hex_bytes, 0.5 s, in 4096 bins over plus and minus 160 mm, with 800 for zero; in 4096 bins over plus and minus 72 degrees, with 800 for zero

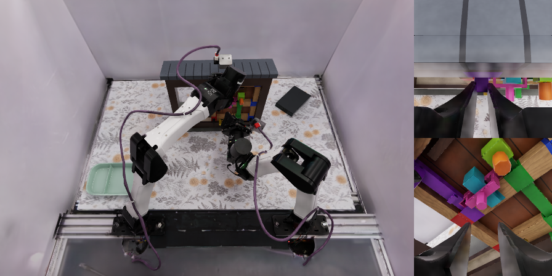R 79 761 560, 12 -14 98, 73 69 1, 29. L 35 678 612, -1 50 87, 100 0 1, 13. Camera 949, -2 86 51, 100 2 0

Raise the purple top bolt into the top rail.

7D77DA8E67FC7E880EB1C8107F280780C7FD803FFF
